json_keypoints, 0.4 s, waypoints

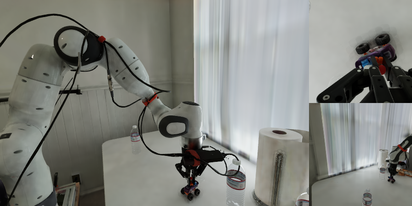R 561 -79 63, 0 0 -100, -96 27 0, 15. Camera 220 -557 523, 37 91 -19, 92 -38 -6
{"arm": {"points": [561.9, -79.0, 183.3, 578.3, -83.3, 63.2, 544.5, -74.0, 63.3]}}

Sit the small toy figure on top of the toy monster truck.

{"arm": {"points": [561.5, -78.8, 184.1, 589.8, -86.4, 64.0, 532.6, -70.6, 64.2]}}
